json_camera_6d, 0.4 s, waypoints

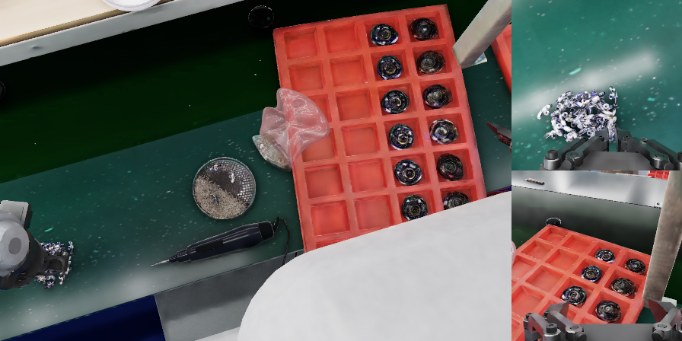R 416 -102 940, -49 -47 74, 79 -59 15, 89. L -353 173 1040, 1 23 97, 100 7 -3, 10. Camera 1084, 0 -23 -97
{"right": {"position": [0.416, -0.102, 0.940], "rotation": [-0.368, -0.656, -0.659, 0.793, -0.591, 0.146], "gripper": 0.089}, "left": {"position": [-0.353, 0.173, 1.040], "rotation": [0.074, -0.970, 0.231, 0.997, 0.069, -0.027], "gripper": 0.010}}

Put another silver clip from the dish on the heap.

{"right": {"position": [0.416, -0.102, 0.940], "rotation": [-0.368, -0.656, -0.659, 0.793, -0.591, 0.146], "gripper": 0.089}, "left": {"position": [-0.365, 0.178, 1.044], "rotation": [0.066, -0.972, 0.227, 0.998, 0.063, -0.020], "gripper": 0.000}}
